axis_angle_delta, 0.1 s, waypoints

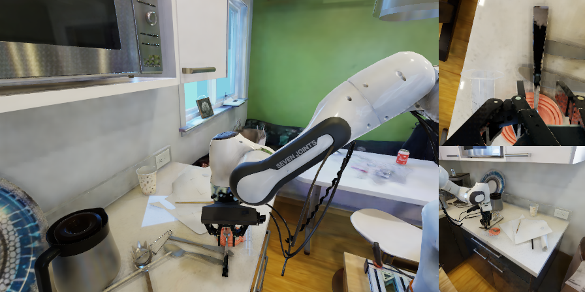R 531 71 41, -3 0 -100, 93 36 -3, 40. Camera 335 548 554, 40 -85 -36, -90 -43 1

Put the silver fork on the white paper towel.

position: 0.0 -0.1 -2.4; rotation: -0.28 -0.94 0.20 1.5; gripper: 2.9
